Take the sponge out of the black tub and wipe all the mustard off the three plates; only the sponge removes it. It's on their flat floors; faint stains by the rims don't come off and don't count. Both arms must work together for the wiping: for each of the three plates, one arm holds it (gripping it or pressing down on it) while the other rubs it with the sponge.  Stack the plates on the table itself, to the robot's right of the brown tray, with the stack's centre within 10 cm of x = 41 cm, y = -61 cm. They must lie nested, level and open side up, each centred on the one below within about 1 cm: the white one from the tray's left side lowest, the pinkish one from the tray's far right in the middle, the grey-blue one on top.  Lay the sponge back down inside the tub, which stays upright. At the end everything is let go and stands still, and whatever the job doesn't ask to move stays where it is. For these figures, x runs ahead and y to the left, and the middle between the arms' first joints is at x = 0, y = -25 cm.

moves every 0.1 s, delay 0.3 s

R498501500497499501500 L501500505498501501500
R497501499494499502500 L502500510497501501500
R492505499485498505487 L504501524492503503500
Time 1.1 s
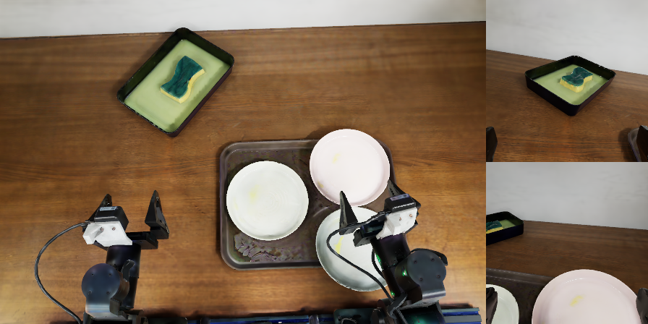C568 R556681310479511597598500521092 L446681307501512599598478502093

R488501498479497509487 L505498534490505504500
R485499499473499512480 L508497549485508507500
R483501499469500513486 L511490559486511508500
R481503500466502512480 L513491571485513510500
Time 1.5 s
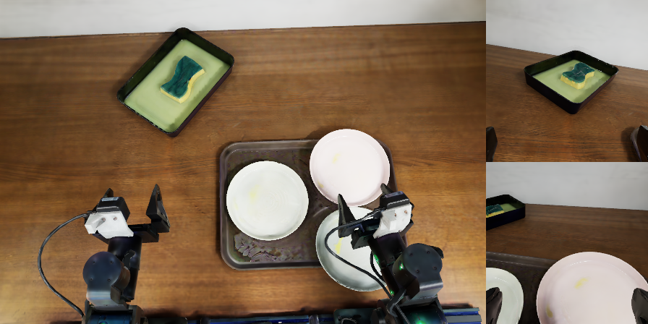C568 R554686309477524594597504523083 L446684312501519598598479503093

R481503502466505511486 L514494577485514510500
R480504503466507509480 L516498583484515511500
R480505504467509507486 L516500586483516511500
R482505504471510504483 L517502588483517511494
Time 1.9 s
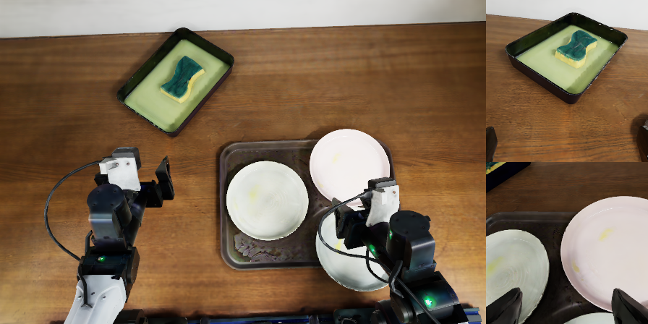C568 R549692307472559576596521519056 L449690330508545589599485499093

R483504505474511502489 L517502590484517511494
R487501506482509501491 L516500585486516510495
R490497508490508501500 L515500579488515509500
R494493507497506501500 L511496560493512507500
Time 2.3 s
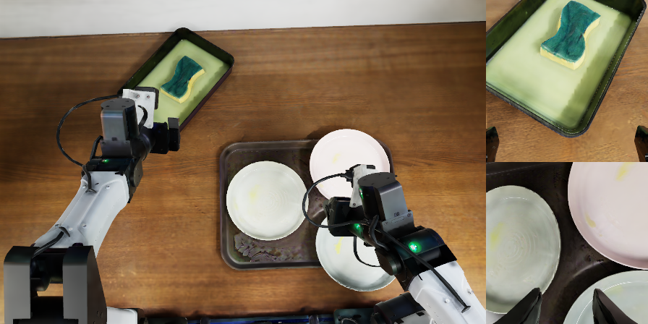C568 R543699304474585546596528503032 L452697356513571570599492490089

R496492507500504501500 L509494546498510505500
R498491507502503501500 L506492526501507503500
R498491507 L505491517503505501500
R498492507 L505493509503504500500
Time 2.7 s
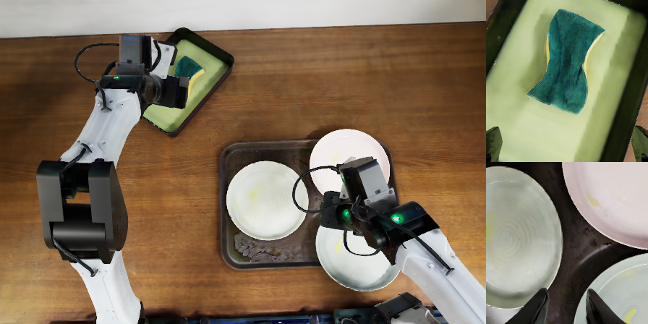C568 R540701304476591534596527493026 L455701377514584552598496479086

R498492507 L505494508503504500500
R498493505 L505495508503503500500
R499496503 L504495508503503500500
R500498502 L504495507502502500500
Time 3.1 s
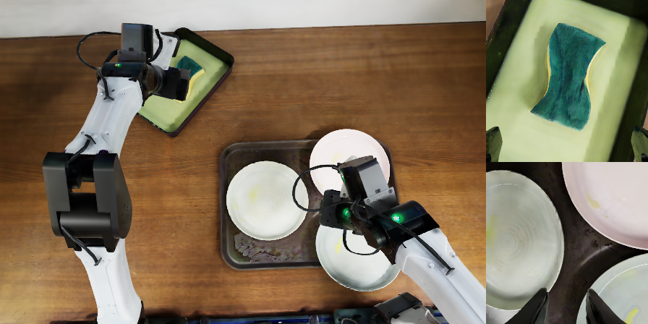C568 R540700305476591535596528492026 L456700381515585551597498476086

L503496505
L502498502
hold
hold
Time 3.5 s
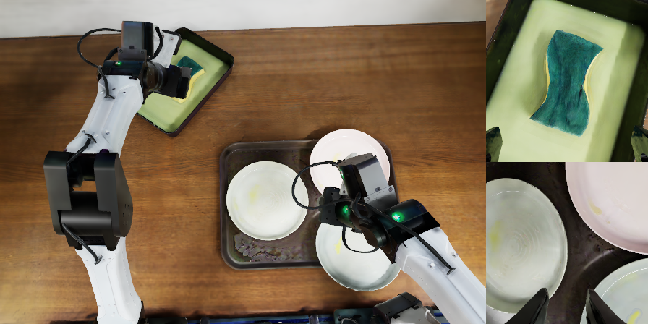C568 R540699306477590536596528491026 L457699383515584553597498474086

hold
R497512501 L501508507
R495523501 L503516513
R492540502 L507531524
R494555499495500498500 L509542531
R496551498494500498500 L508546529
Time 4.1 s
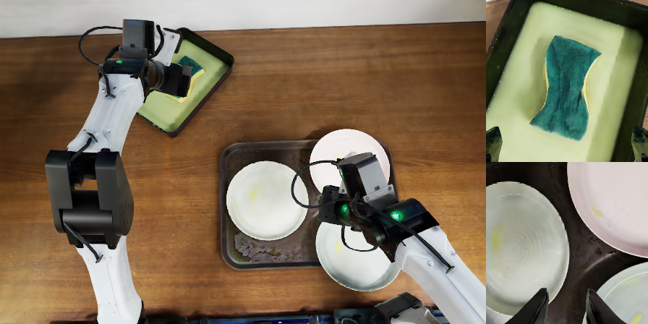C568 R539699308476589538595529492026 L457700384516583553596498474086

R498542497495500498500 L505545522500497500500
R498531498497500499500 L501531513500497500500
R498528499497500498500 L498518508501496500500
R499523498497500498500 L497505505501496500500
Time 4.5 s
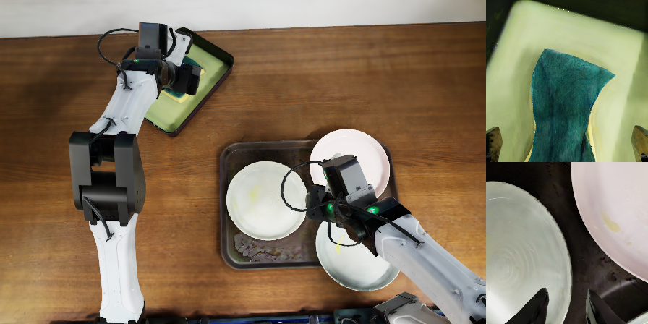C568 R535712312475589538595529492026 L461715393517584552596498472086

R499518498497500498500 L496499504501497500500
R501512496 L496500502500497500500
R501508496 L496500502500497501500
R501505497 L496501501500497501500
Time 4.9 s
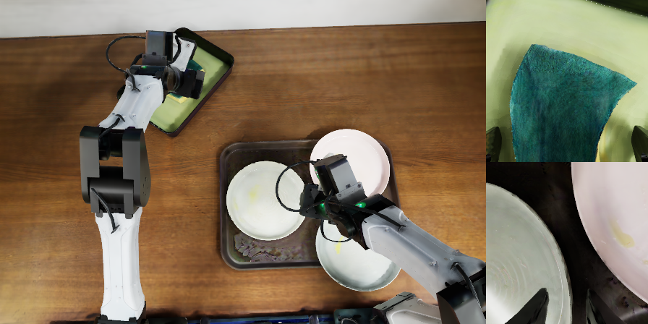C568 R534718314476590537595529492026 L461721395517584552596498472086

R501505496 L496501501500497501500
R501505496 L497501500
R501505496 L497501500
R502505495 L498501500
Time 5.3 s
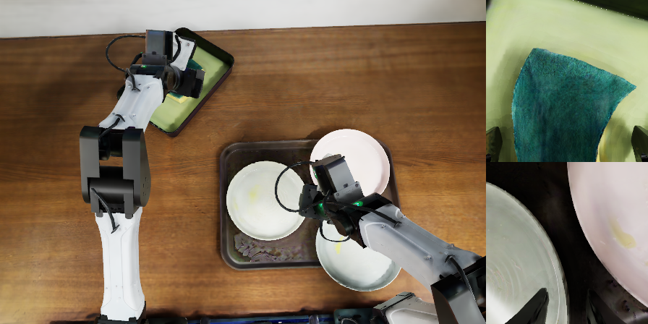C568 R534719314477590536596528492026 L461721396517583553596498472086

R502506494
R502505495
R501503497
hold
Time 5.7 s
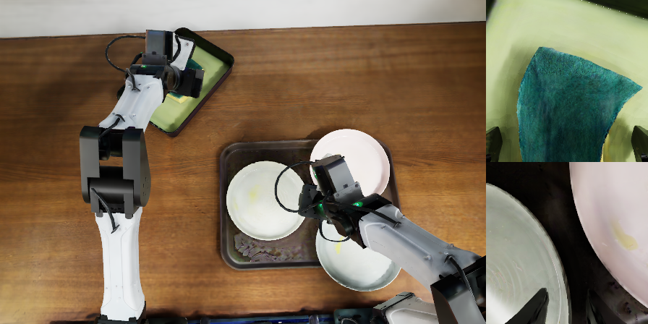C568 R534720314476590536596528492026 L461721396516583553597498474086

hold
hold
R500500500500500500475 L500501499500500500460
R500500500500500500475 L500501499500500500460
R500500500500500500493 L500502498499500500465
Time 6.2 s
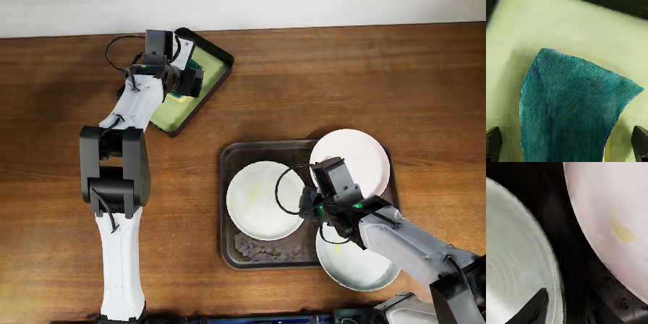C568 R534721313477591535596528492026 L461721396515583553597499474086

L501503498499500499482
L500502498499500499485
L500502498499500500485
L500502498499500500485
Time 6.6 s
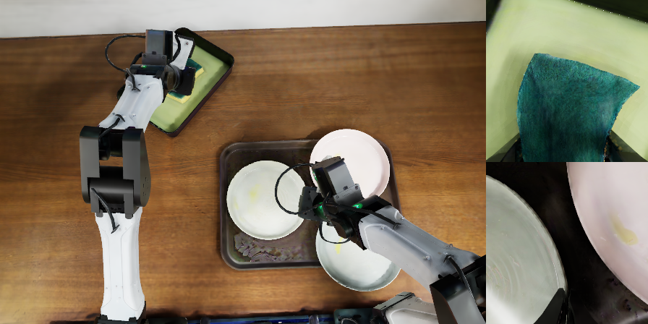C568 R534720313476590536596528492004 L461721396515583554597499474046

L500494498
L500485498
L501464497
L503443497
L512436485504503500490
L522431476508506499490
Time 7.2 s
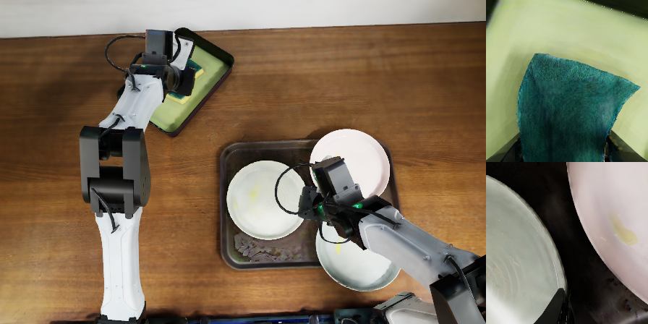C568 R534720313476590536596528492004 L461721395515584552597498475046

L533441457509509499490
L540456444508512499490
L543473434505513500490
L543481431504513500490
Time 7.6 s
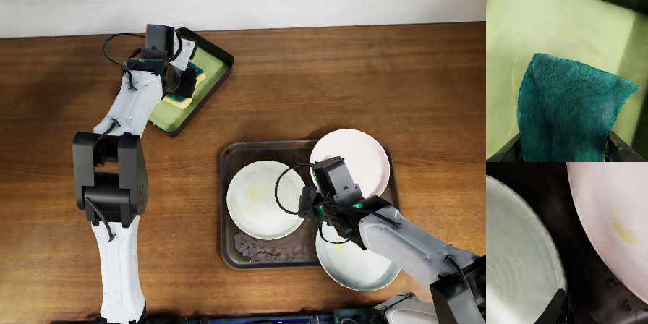C568 R534720313476590536596528492004 L464712386516587547596497472046

L541480432504513500490
L540478433505513500490
L539478435506512500490
L539480435506512500490
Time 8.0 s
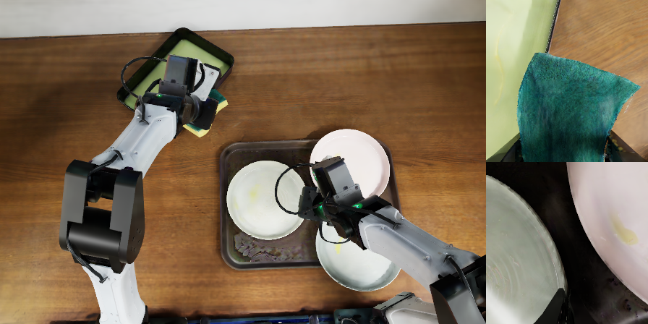C568 R534720313476590536596528492004 L478708363523586546592497460045

L538483435505511500490
L537484435505510499490
L536485438505509499490
L534486441504507498490
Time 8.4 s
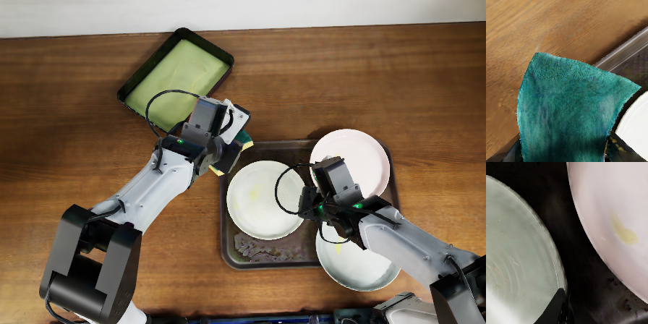C568 R534720313476590536596528492004 L492706339529586542584498445045

L525487458504504498490
L516488472504501498490
L506488488504499498490
L500489498504498498490
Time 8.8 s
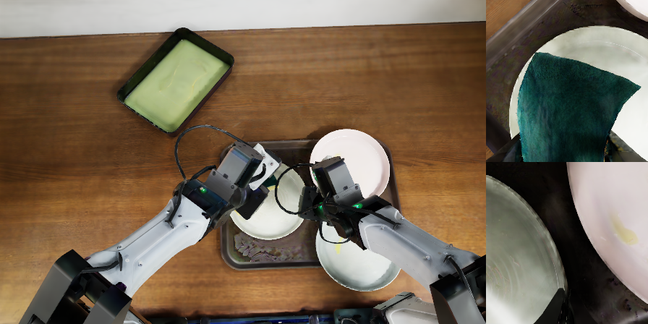C568 R534720313476590536596528492004 L506705316535586538574500433045

L499488502503498498490
L500489502503499498490
L500489502503499498490
L500489502503499498490
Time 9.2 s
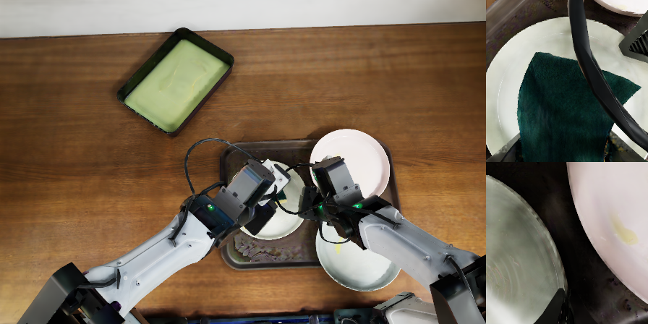C568 R534720313476590536596528492004 L508705310535585538574500433045

L500490502503499498490
L500494501
L500498500
hold
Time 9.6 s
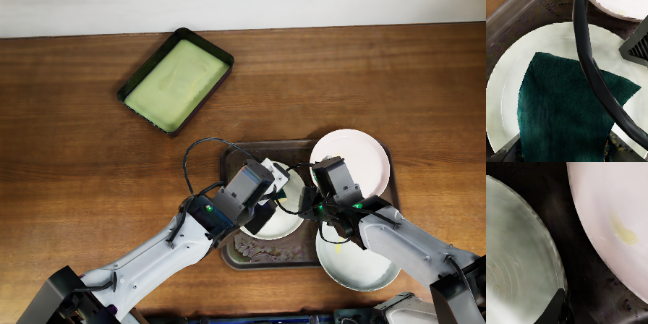C568 R534720313476590536596528492004 L508703311536584540574500433045

hold
hold
hold
L503505505
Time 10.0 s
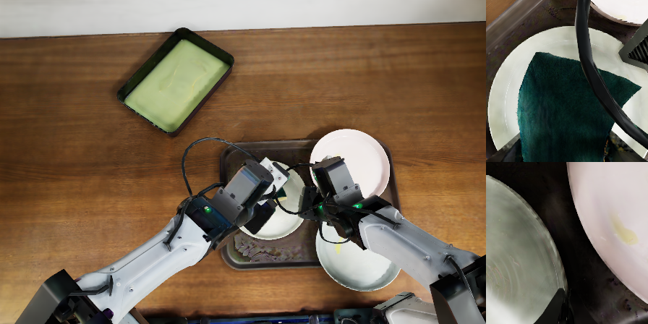C568 R534720313476590536596528492004 L508702311536584541575501434045

L505510510499500499490
L508524518497501499490
L510536524495502500490
L508540522495501500490
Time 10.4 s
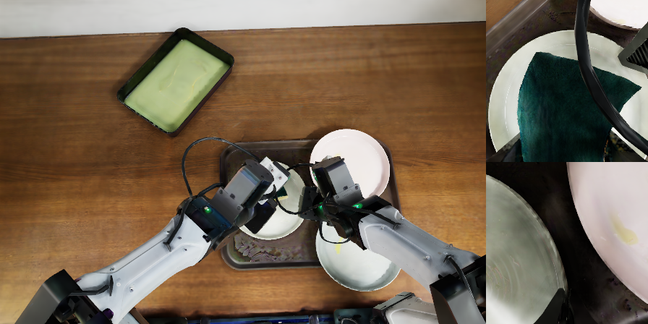C568 R534720313476590536596528492004 L509701312537583543575501434045

L508535518497502499490
L508524512499503498490
L503521506498503500490
L500518502497503501490
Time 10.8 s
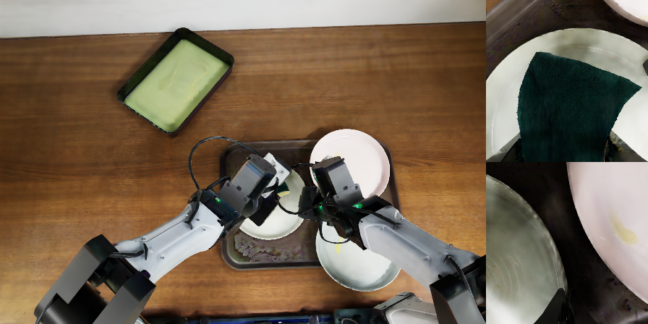C568 R534720313476590536596528492004 L511712317537584541576499435045

L498517500497502501490
L491514500497502501490
L484512500497502501490
L487511492497502502490
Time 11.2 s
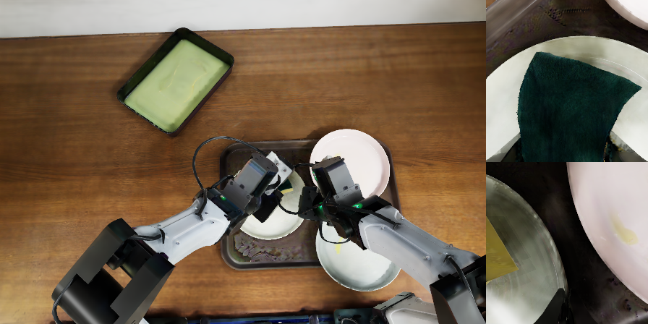C568 R534720313476590536596528492004 L513716320538582542575498434045

L495507484498503501490
L507502483499503500490
L514501484
L518501494
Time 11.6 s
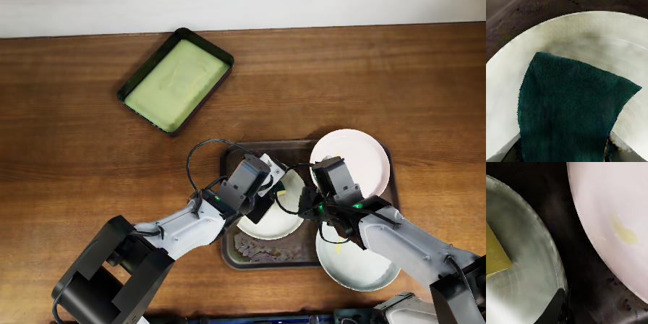C568 R534720313476590536596528492004 L509720319537584540576498435045

L517501503498499501490
L511501516
L508501524
L497502523
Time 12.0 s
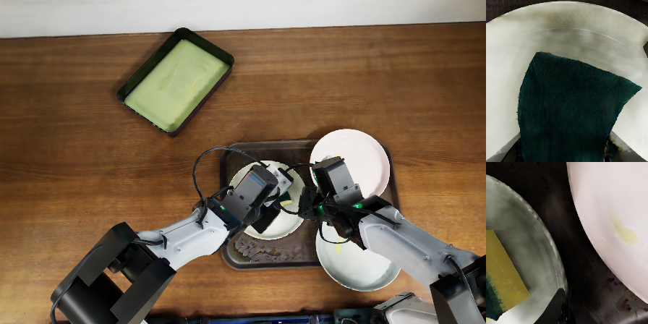C568 R534720313476590536596528492004 L513720314538584538574498432045

L489502521
L484503512
L485503502498503501490
L491503489498504501490
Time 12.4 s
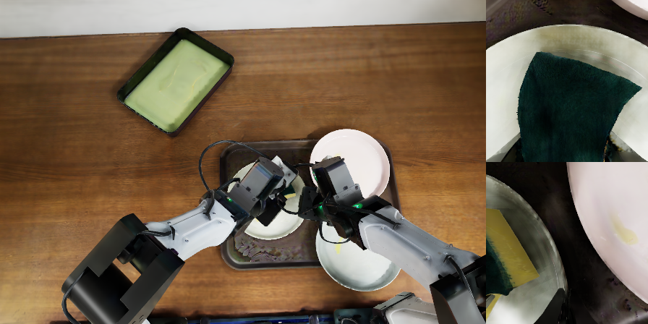C568 R534720313476590536596528492004 L514719319537584539575498434045

L495502481498503501490
L505503480498503501490
L513503483498502501490
L517503492
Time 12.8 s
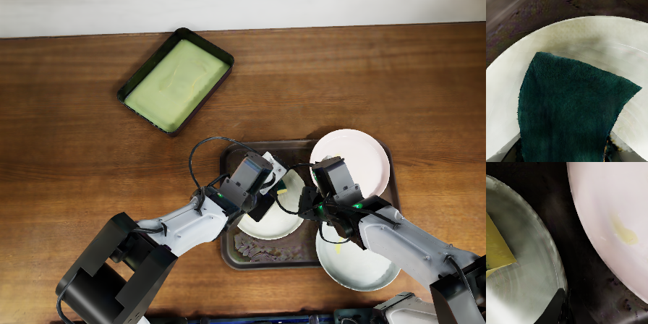C568 R534720313476590536596528492004 L510720320536585540576498435045

L516503501
L510503514498499502490
L507503522
L497503522
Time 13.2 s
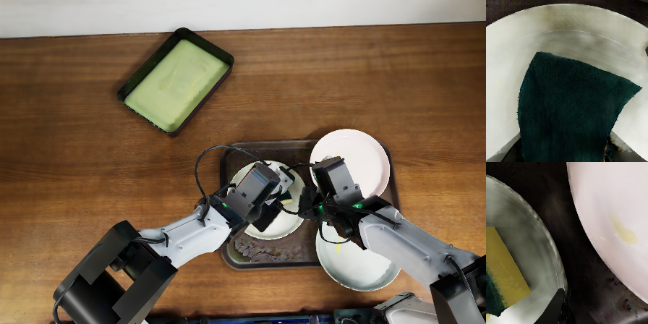C568 R534720313476590536596528492004 L513720315537585538574498432045

L488503520
L483503512498501502490
L483503502497502502490
L493503492497502501490
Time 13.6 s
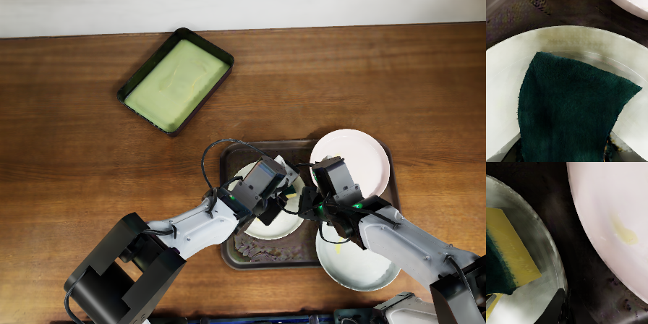C568 R534720313476590536596528492004 L515719319536585538575498434045

L500503486498502501490
L502496487498502501490
L501488491
L499471493
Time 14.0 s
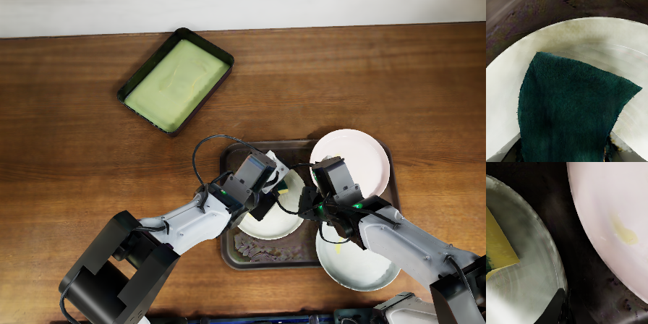C568 R534720313476590536596528492004 L511720320534586538575499434045

L500455496
L502437494505500497490
L503427491508500495490
L501438489508500495490
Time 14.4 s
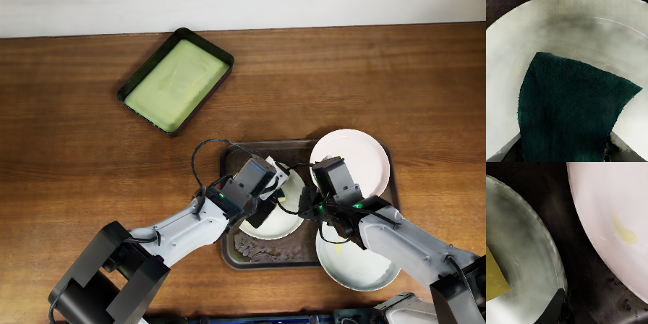C568 R534720313476590536596528492004 L508717314531589533574499433045

L501451493507499496490
L501472499504499498490
L502483503
L503489506
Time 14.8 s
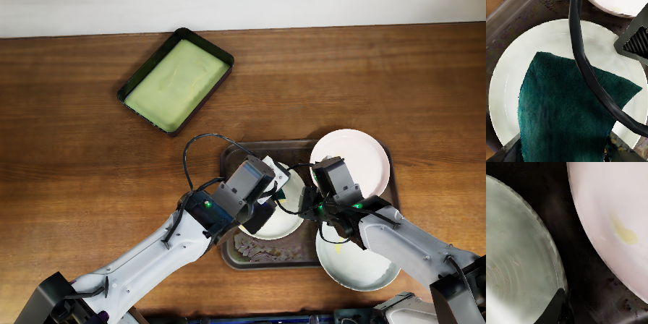C568 R534720313476590536596528492004 L507699309534586537574500432045

L504489506
L504489506
L504489506
L504491505
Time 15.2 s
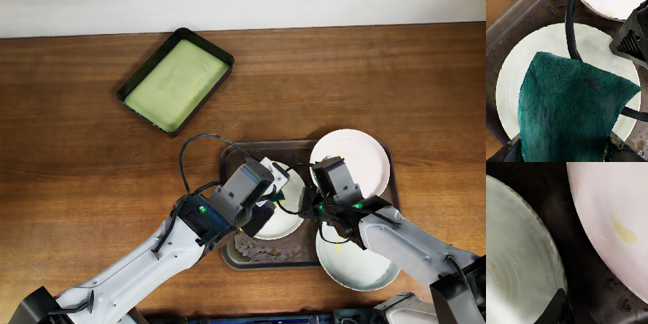C568 R534720313476590536596528492004 L507696308534586539574501433045

L502496503
hold
hold
hold
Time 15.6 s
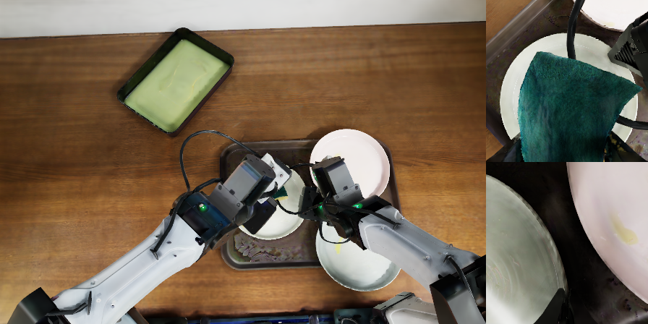C568 R534720313476590536596528492004 L508693309535585540574501433045

R499495501
R499489503
R498472505
R497457507
R504448513504501503498
R509443521507501507498
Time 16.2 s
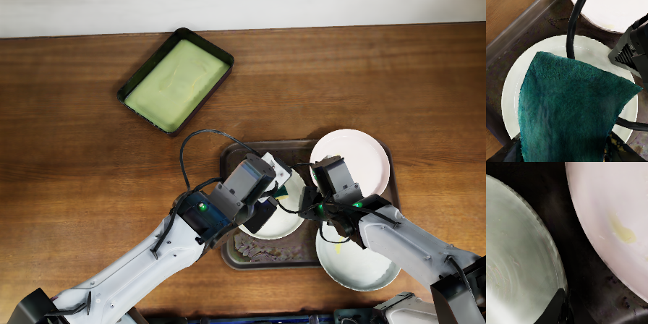C568 R534720313478591534596527491004 L508692309535584540574501433045

R525448532509503510498
R539456537510503511498
R551467537509502510498
R554471536509499510498
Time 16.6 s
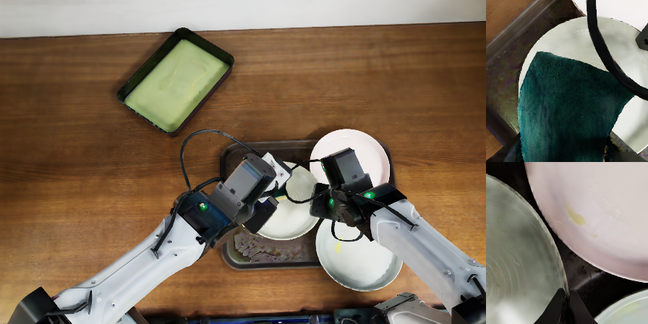C568 R543712311488595529597518483004 L508693309535585540574501433045

R556474539509498510498
R558477539510498509498
R559477541511498508498
R561476542512498507498
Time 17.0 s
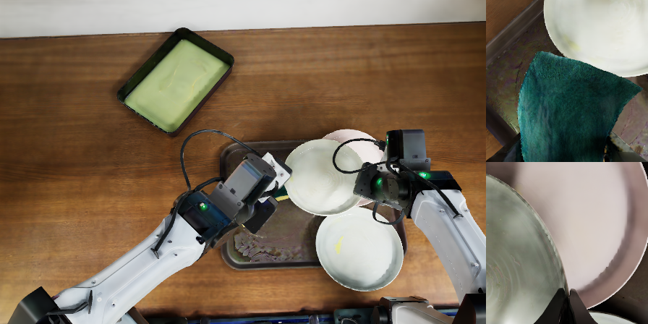C568 R567708319492595531593518468004 L508693309535585540574501433045

R563475545512498507498
R566476545513500506498
R566482543513501504498
R563487540512501503498
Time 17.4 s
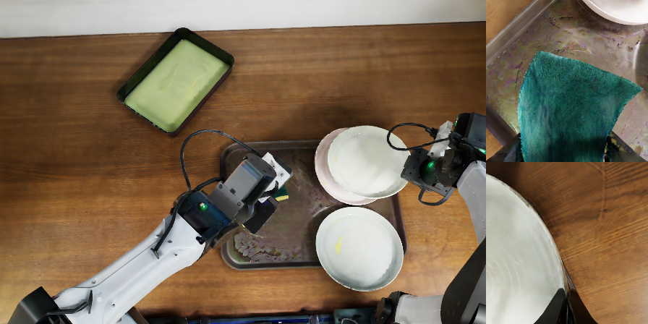C568 R592708326493595530589520459004 L508693309535585540574501433045

R552497536511499503498
R546504534511498503498
R537512529511497502498
R534518526510497500498
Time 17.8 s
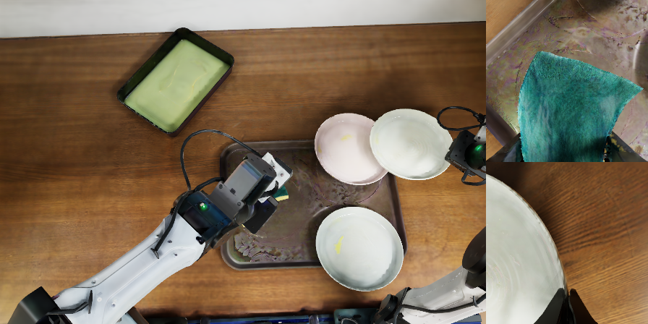C568 R615709335493594532586522453004 L508693309535585540574501433045

R525519520508497499498
R517519517507497499498
R509507516508496500498
R506505512505497500497
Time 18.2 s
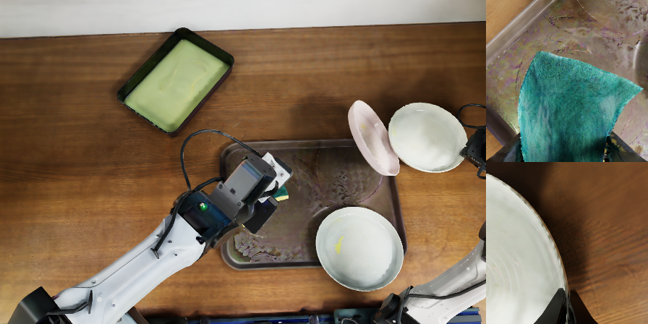C568 R627718340491593536584527452004 L508693309535585540574501433045

R504503509504498500498
R504502508503498500498
R503502507503498500498
R503502507503498500498
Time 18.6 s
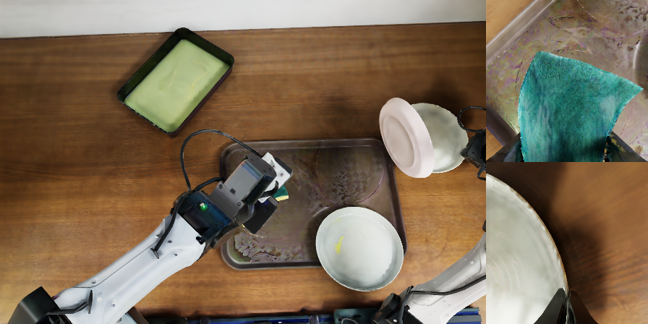C568 R629721343491592539585528455004 L508693309535585540574501433045

R503502506503498500498
R502502505
R502502505
R501502504
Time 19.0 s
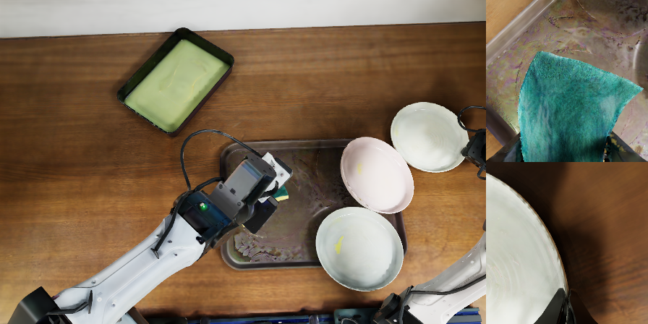C568 R629721343491591540585528455004 L508693309535585540574501433045

R501502503
R501502503
R501502503
R501501503
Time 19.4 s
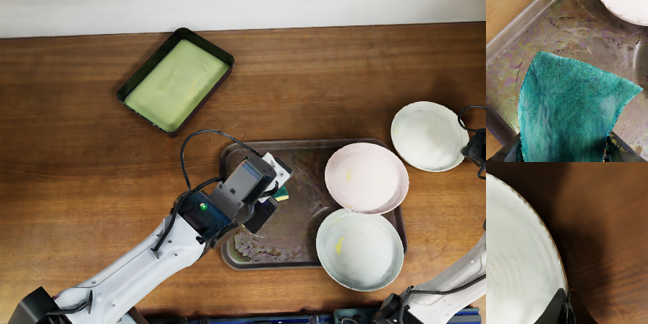C568 R630721344491591541585528456004 L508693309535585540574501433045

R501501503
R501502503
R501502503
R501502502
R500502502
R500502502
R501502502501499500523
R501501502501499500523
R500499503501499501515
R500500500500500500500
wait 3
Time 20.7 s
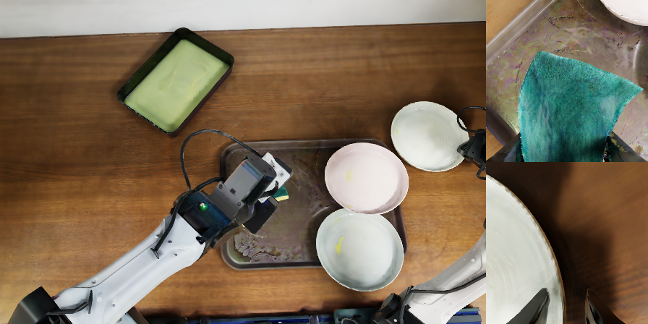C568 R630723344491591540585528456025 L508693309535585540574501433045

R502494501
R505488501
R507467499
R509447498502499499500
R493434493504492498500
R477424493507485496500
R452427486507475495500
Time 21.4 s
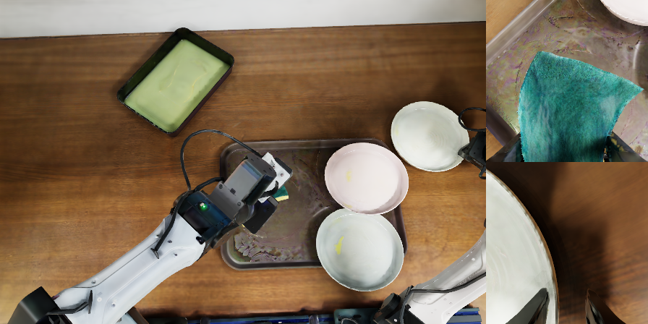C568 R630722340489594533585526453025 L508693309535585540574501433045

R435436482506469495500
R420451476503464497500
R418460473502464499500
R437466480503472499500
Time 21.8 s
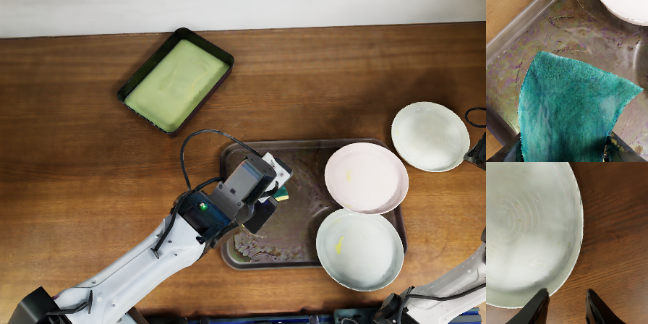C568 R623708332486596525590523464025 L508693309535585540574501433045

R453469487505479499500
R474476496507488500500
R483481498507493501500
R489482501507496502500
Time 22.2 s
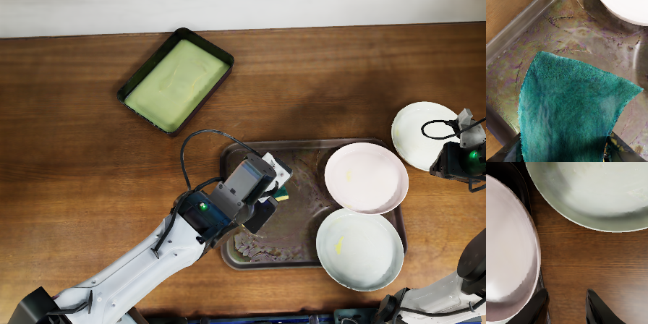C568 R600700323480597512598521494025 L508693309535585540574501433045

R489482502507497502500
R489481503508498502500
R489481504508499502500
R490483504507499502500
